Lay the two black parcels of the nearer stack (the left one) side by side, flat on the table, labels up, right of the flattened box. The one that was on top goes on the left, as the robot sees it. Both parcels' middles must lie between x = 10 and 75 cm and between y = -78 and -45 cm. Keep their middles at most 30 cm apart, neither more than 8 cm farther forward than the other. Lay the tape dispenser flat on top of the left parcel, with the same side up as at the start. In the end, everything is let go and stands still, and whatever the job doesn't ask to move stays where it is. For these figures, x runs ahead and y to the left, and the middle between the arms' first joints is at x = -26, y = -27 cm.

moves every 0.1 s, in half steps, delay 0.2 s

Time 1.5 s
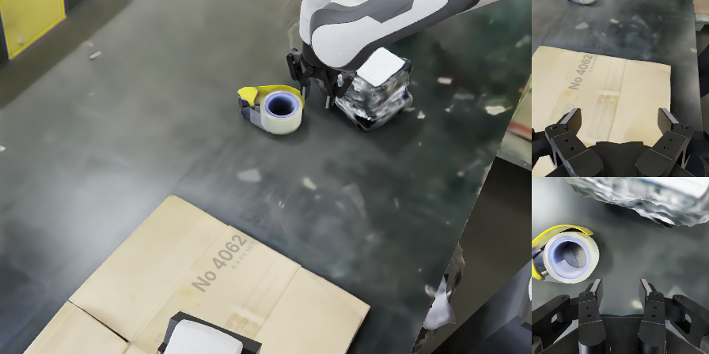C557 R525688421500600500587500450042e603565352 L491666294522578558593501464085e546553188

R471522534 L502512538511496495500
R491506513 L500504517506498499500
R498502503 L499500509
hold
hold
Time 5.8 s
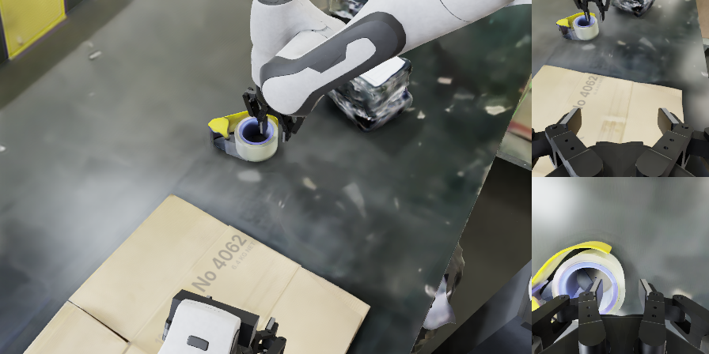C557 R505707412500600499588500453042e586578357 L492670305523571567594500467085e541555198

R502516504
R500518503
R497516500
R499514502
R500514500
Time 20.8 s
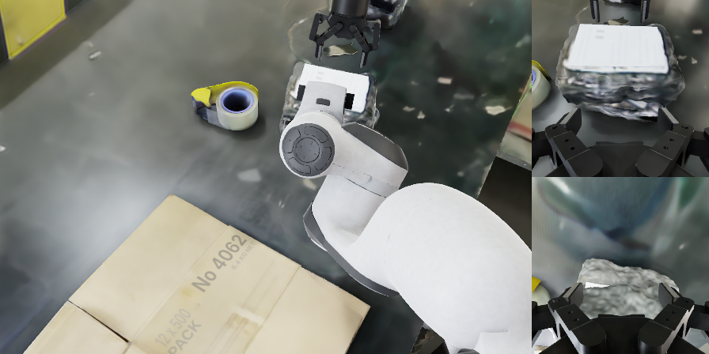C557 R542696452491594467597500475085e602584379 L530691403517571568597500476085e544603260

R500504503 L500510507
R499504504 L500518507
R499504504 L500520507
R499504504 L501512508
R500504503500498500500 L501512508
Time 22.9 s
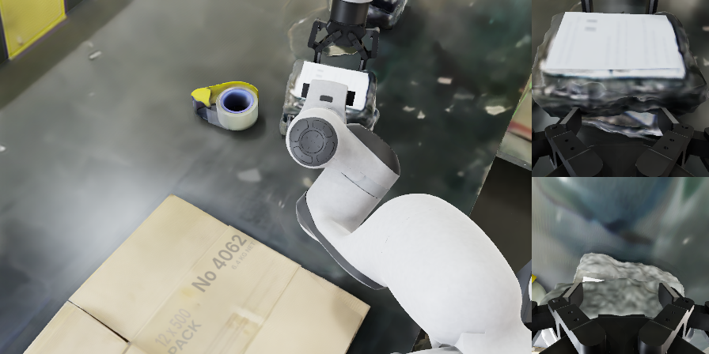C557 R541696448491595469597501475085e602581377 L532698412517571568597500476085e546619265

R500466480 L503456502
R500492480494498498500 L503482502
R500510480 L502500504
R497504483 L503496507
R496496485 L501488508
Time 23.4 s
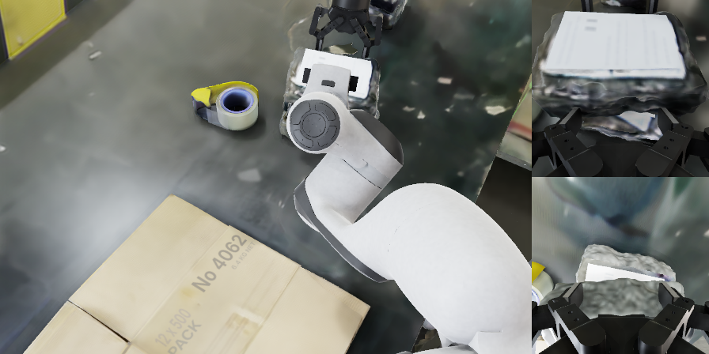C557 R541688448491594468597501475085e604578375 L533690412518572568597499475085e547614264

R497498483 L503490507
R498500482 L503492507
R498500482 L503492507
R498500482 L503492507
R498500482 L503490507
R498500482 L503490507
R498500482 L503490507
R498500482 L503490507
R487500459497502500500 L487492484503504500500
R476500434497508500500 L470492459503508500500
R467500415497510500500 L460490442503510500500
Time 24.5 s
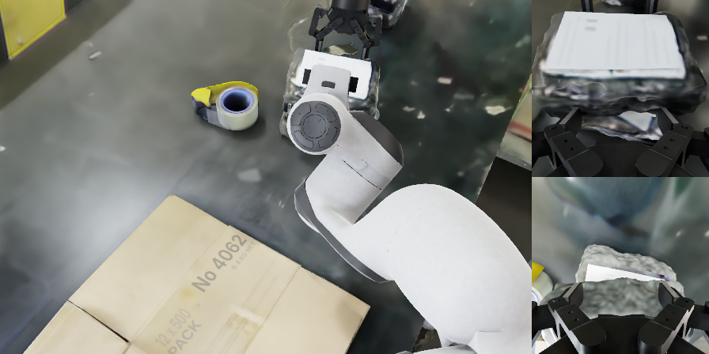C557 R541689448491594468597500475085e604578374 L532691412517572568597500475085e546613264

R470500417497508500500 L463488444501510498500
R476502424497508500500 L469490451503510500500
R476504424497510500500 L468492452503510500500
R472502421497510500500 L466490448503510500500
R472502421497510500500 L467490450501510498500
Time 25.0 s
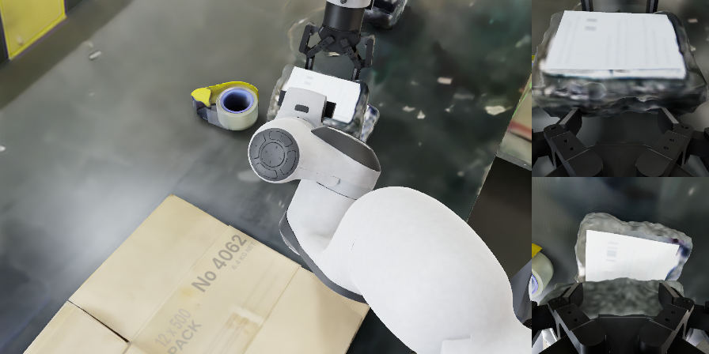C557 R534689432488594469594500466085e604572367 L522691397523572566594500467085e537601258

R473502424497508500500 L469490451503510500500
R473500424497508500500 L468492452503510500500
R471500423497510500500 L469492451504510498500
R473500424497510500500 L469490451502510497500
R471502423499510502500 L469492451501510498500
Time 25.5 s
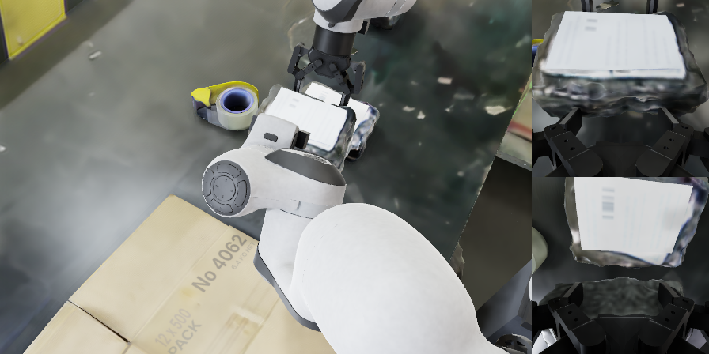C557 R527689416486594470590500457085e605568360 L512691383529572563591500458085e529591251

R473504424499510502500 L469494454501512498500
R476518431499510502500 L473510459503512500500
R476530434497508500500 L475522463501510498500
R483550456 L488542479
R490560473 L499552494
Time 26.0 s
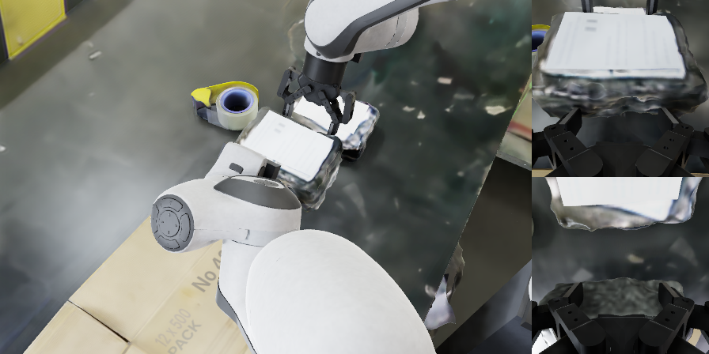C557 R521692401482594471586500449085e604565354 L502693369536572560586500449085e522587245

R495568487 L506560509
R495566489 L506562512
R493548490 L504544512
R493534490 L504528512
R493518490 L504512512
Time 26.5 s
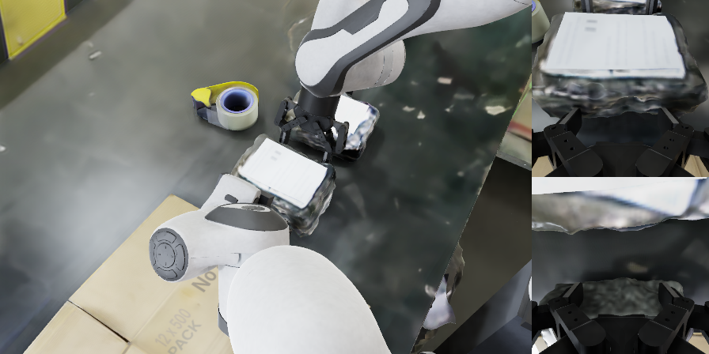C557 R520708397483594471585500447085e598570358 L501709366537572559585499448085e518593247

R495516489 L505510511
R499510492 L503506507
R500506497 L499500502
R505498506 L493496490
R513498516 L488494479
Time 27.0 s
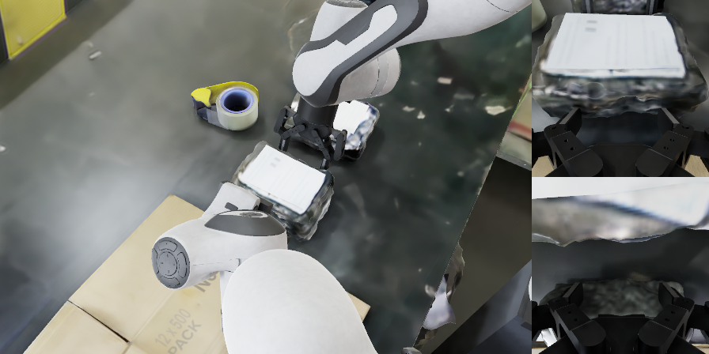C557 R520712398482594471585500448085e596573360 L501713366537572559585499448085e517596249

R512472518 L490470480
R509450511 L495446487
R505420506 L498422489
R511412508 L496416482
R511450508 L494450484
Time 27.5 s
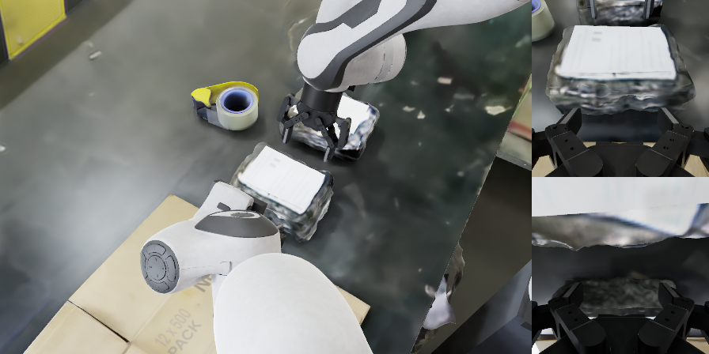C557 R521707401482594470585500448085e599571360 L498708363537571560585500448085e516592246

R506488502 L499486492
R502514497 L501514498
R500506500 L499508502
R500496500 L498496503
hold
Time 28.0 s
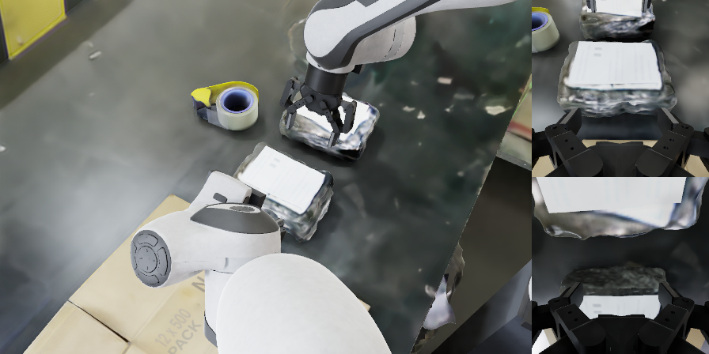C557 R522697402482594470585500448085e603567356 L498697361537571560585499448085e519585242

R503504500 L501502496
hold
hold
hold
hold
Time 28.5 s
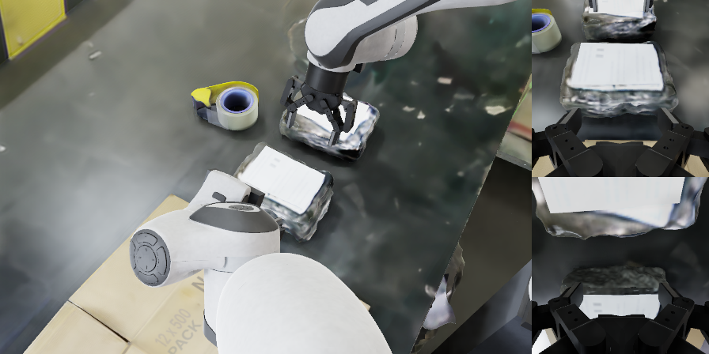C557 R523696402482594471585500448085e603567356 L498697361537571560585500448085e519584241

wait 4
R489500512504502498460 L499488477500498500500
R475500524508502496460 L496478453500494500500
R457500543511500491461 L492458415502492501500
R449502554514500490470 L491450395502490501500
R441500566516502487481 L490444383500488500500
R440500567518502486491 L492444384500488500500
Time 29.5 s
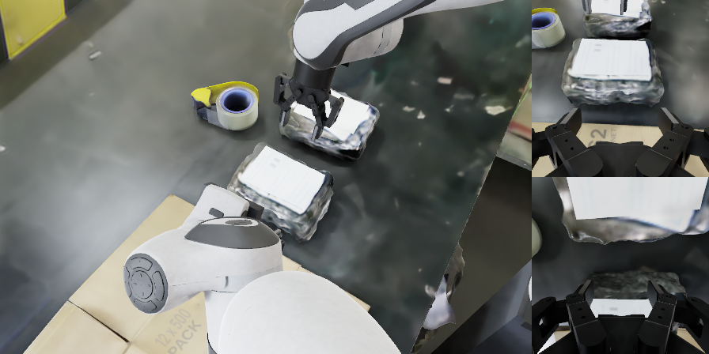C557 R518696406484596475585501447061e600569357 L496693353534571561587500451085e520578236

R435498567518502486500 L494444385500488500500
R436500570518502488500 L494448385500490500500
R445500564515502489500 L493450389500490500500
R452498554514502488500 L493450397501490498500
R466498537510502493500 L495464425500492500500
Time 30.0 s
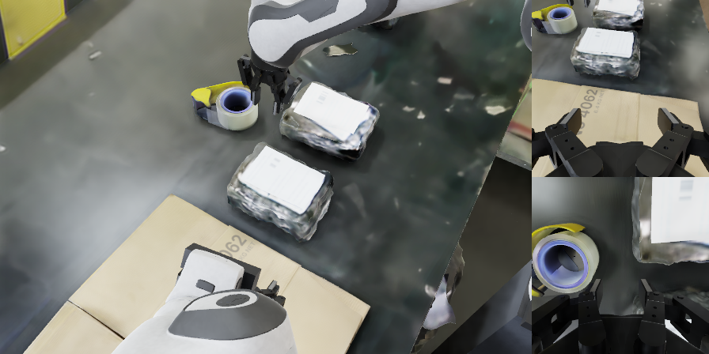C557 R501697424494599492584501446042e588580362 L493678322527571565592500461085e531560213

R476498527508502496500 L498476447
R495500514 L500492480
R500498507 L499500494
hold
hold
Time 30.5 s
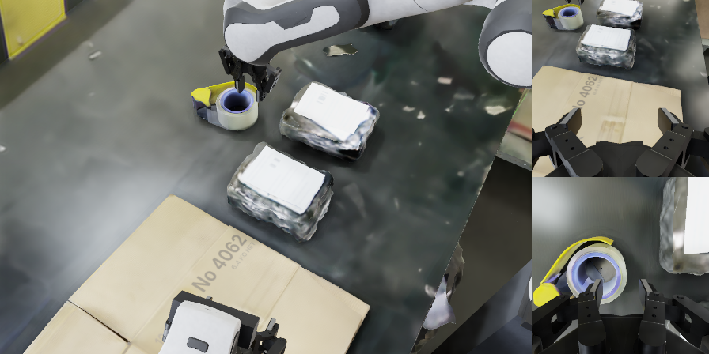C557 R493697433499600500584501446042e581589364 L492669305524571567594500467085e542555198

hold
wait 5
R503524502500494500500
R505548503500490500500
R502562504500494500500
R500552503
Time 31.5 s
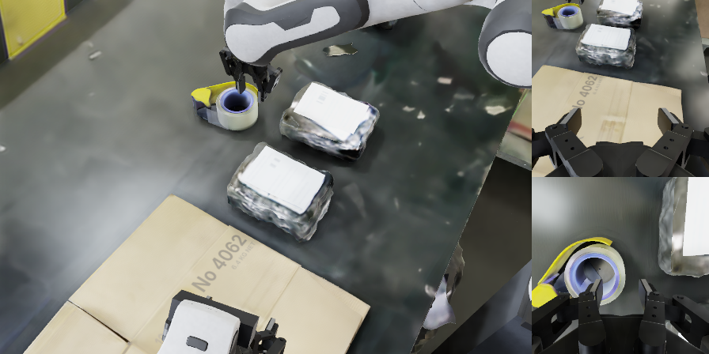C557 R494697433500600500585500447042e581589364 L492670305524571566594500466085e542555199

R497532500
R496514502
R496516502
R497518500
R499522502
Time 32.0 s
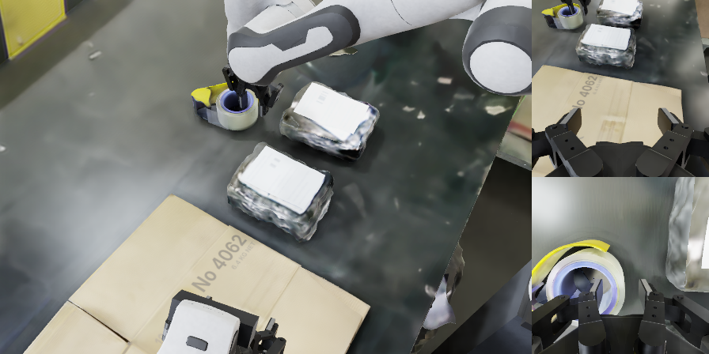C557 R494709433500600500586500449042e578595366 L492670305524571566594500466085e542555199

R499520502
R497514500
R497514500
R497516500
R496512502
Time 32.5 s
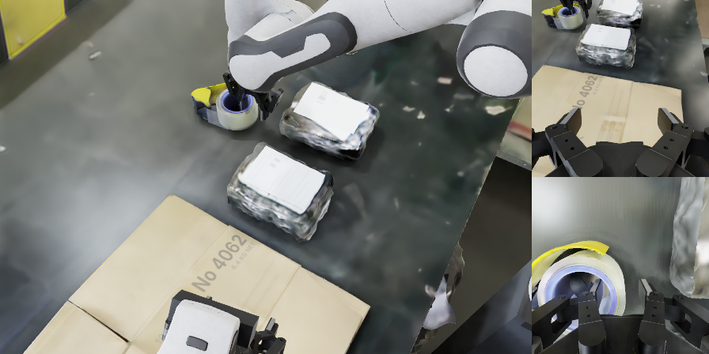C557 R494713433500600500586500449042e577597367 L492670305524571566594500466085e542555199

R496506502
hold
hold
hold
R498502499500500500460
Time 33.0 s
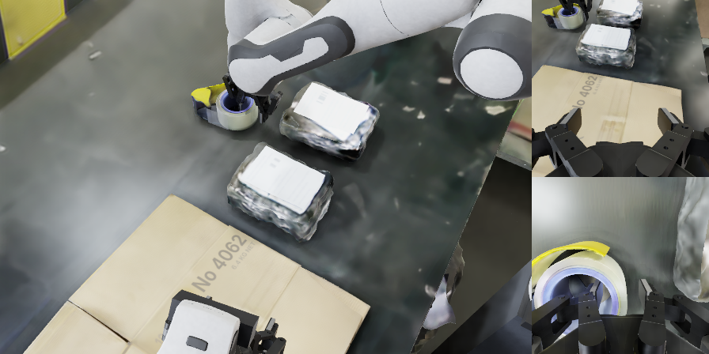C557 R494715433500600500586500449042e577598367 L492670305524571566594500466085e542555199

R500502500500500500460
R500502500500500500461
R500502500500500500472
R500500500500500500482
R502498501500500500484
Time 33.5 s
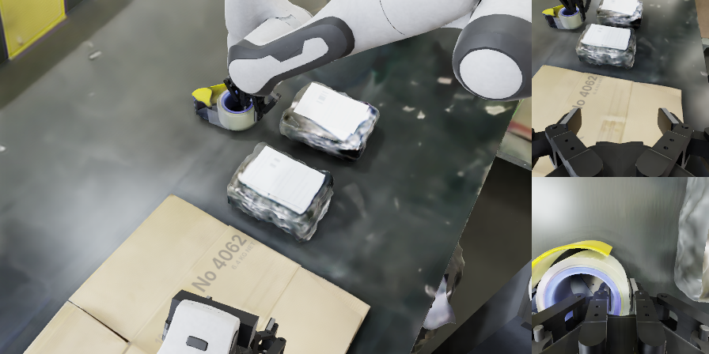C557 R494715433500600500586500449019e577598367 L492670305524571566594500466085e542555199

R502452501500500500484
R502408501500500500484
R501372498
R503378495
R504442498
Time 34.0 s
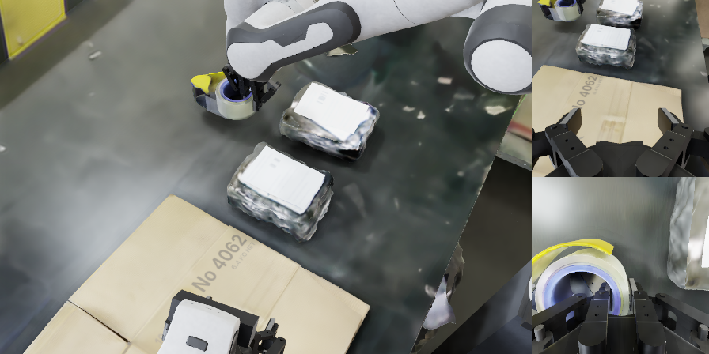C557 R494703434499600500586500449017e579593366 L492670305524571566594500466085e542555199

R503488500
R500510503
R498502503
R499490502
R500494500
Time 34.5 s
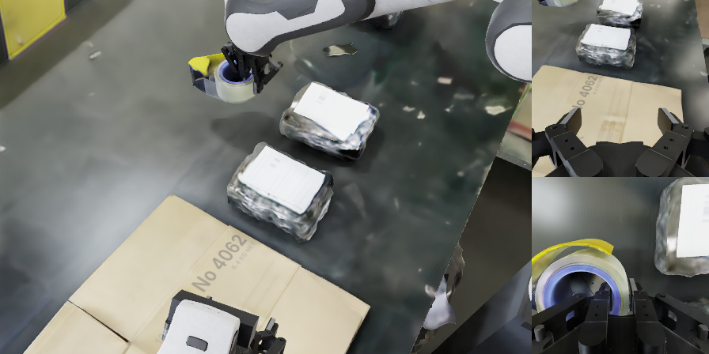C557 R494693433500600499586500449017e582588364 L492670305524571566594500466085e542555199

hold
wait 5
R510500475
R522500452500504500490
R538498416500508500490
R544498401500508500490
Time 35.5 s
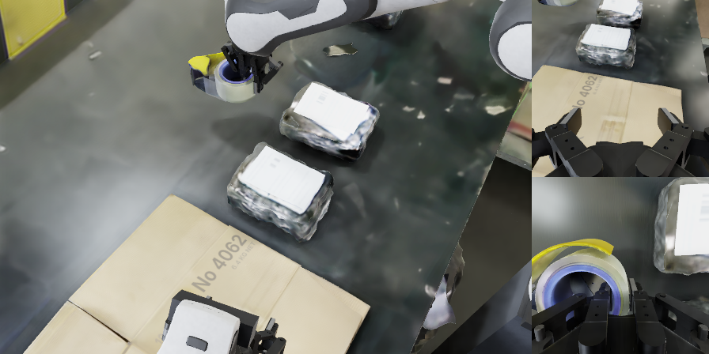C557 R495692431500600500586500448017e583585362 L492670305524571566594500466085e542555199

R548500394500508500490
R549500397502510501490
R549500400502510501490
R549498397502508501490
R547500396500508500490
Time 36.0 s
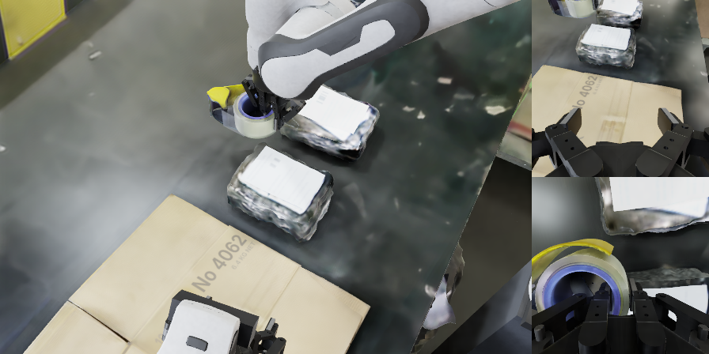C557 R506692405500600499581500441017e593571350 L492670305524571566594500466085e542555199

R546500398500510500490
R545500402500510500490
R545498406502508501490
R533506430502506501490
R523514455
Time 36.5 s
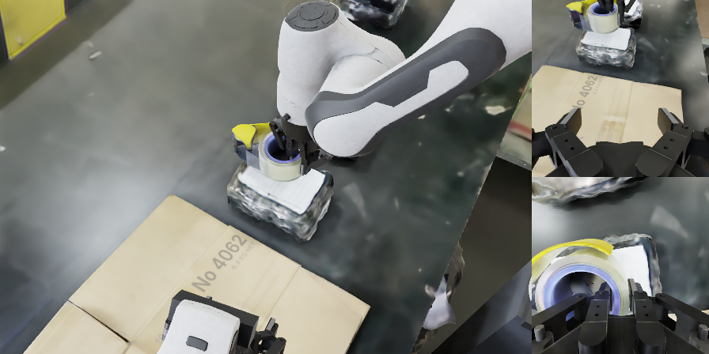C557 R518692379500600499576499435017e604561339 L492670305524571566594500466085e542555199

R506524487
R501526498
R497522500
R499518502
R499508502
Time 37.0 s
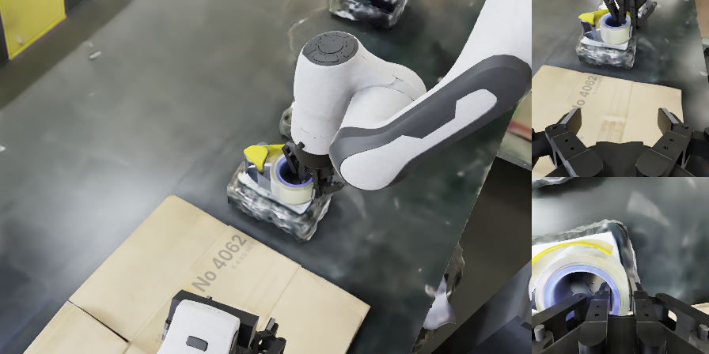C557 R522696371500600500575500433017e607560337 L492670305524571566594500466085e542555199

hold
hold
hold
R498500499500502500526
R500498497500502500526
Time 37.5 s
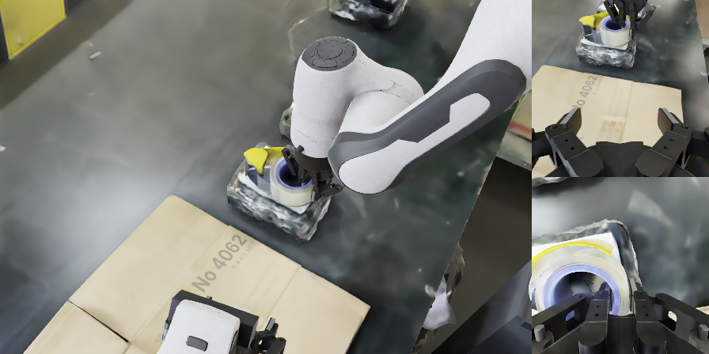C557 R521698371500600500574500433017e605560337 L492670305524571566594500466085e542555199

R500496497500500500525
R503496500500500500516
R503474500500500500506
R503454500
R503418500
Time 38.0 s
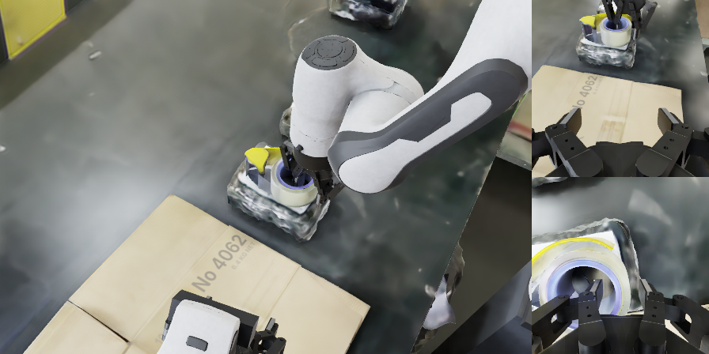C557 R521697371499600500574501433042e607560337 L492670305524571566594500466085e542555199

R503400500
R504396501
R504402501
R503450500
R502488501
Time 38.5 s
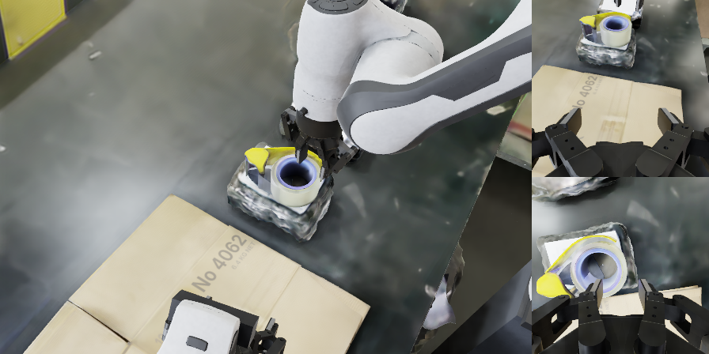C557 R521674371499600500574501433042e618555333 L492670305524571566594500466085e542555199

R503514500
R499506502
hold
hold
hold
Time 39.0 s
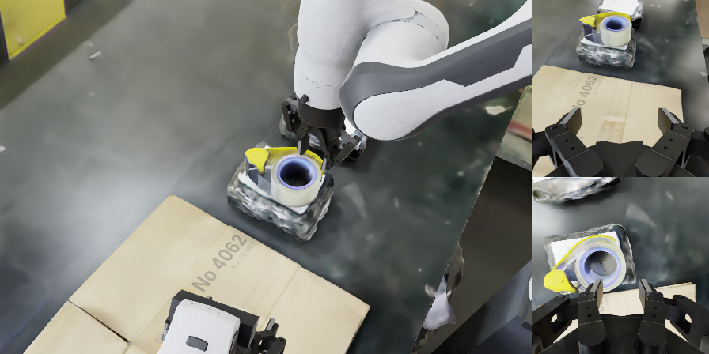C557 R521670371499600500574501433042e621555332 L492670305524571566594500466085e542555199

hold
hold
hold
hold
hold
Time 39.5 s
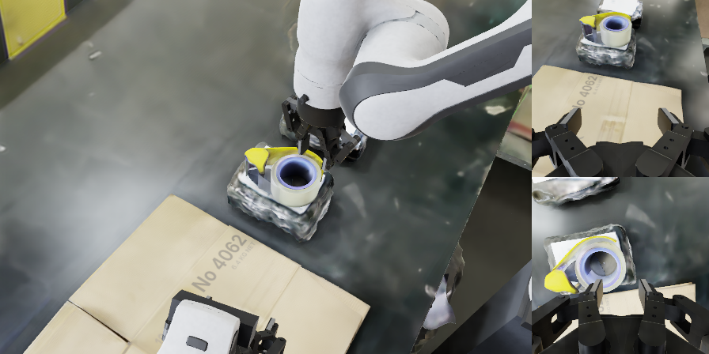C557 R521670371500600500574500433042e621555332 L492670305524571566594500466085e542555199

hold
hold
hold
hold
hold
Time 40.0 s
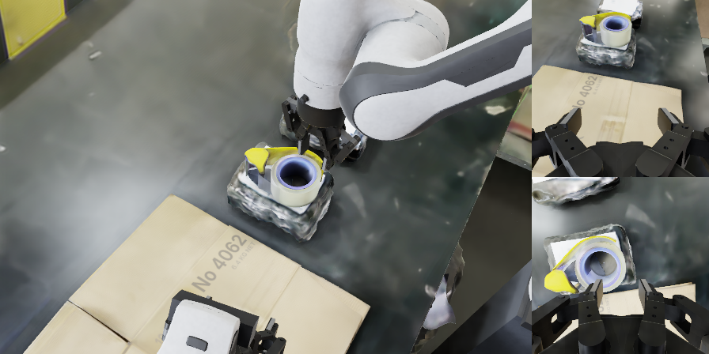C557 R521670371500600500574500433042e621555332 L492670305524571566594500466085e542555199

hold
hold
hold
hold
hold
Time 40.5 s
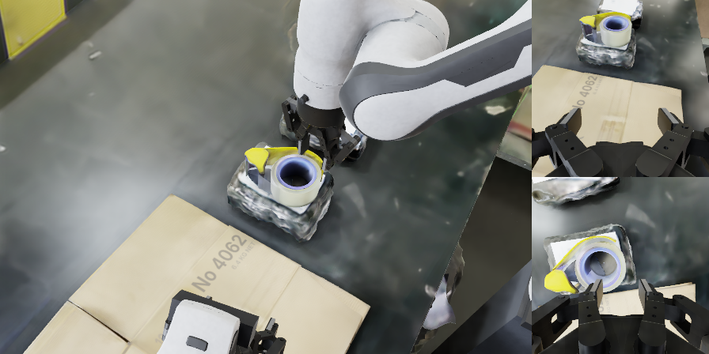C557 R521670371500600500574500433042e621555332 L492670305524571566594500466085e542555199

done
